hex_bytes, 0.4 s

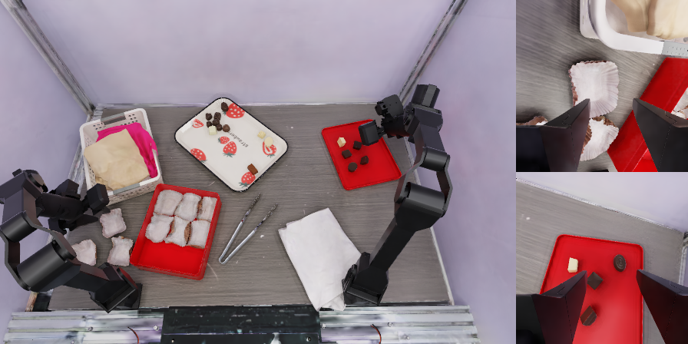R 367 788 593, -20 78 59, 93 -4 37, 50. L -452 840 319, 37 91 19, 83 -41 39, 43. Camera 920, 0 88 48, 100 0 0

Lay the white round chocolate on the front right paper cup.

8008008008008008006BD842D618D68AB8E1992814
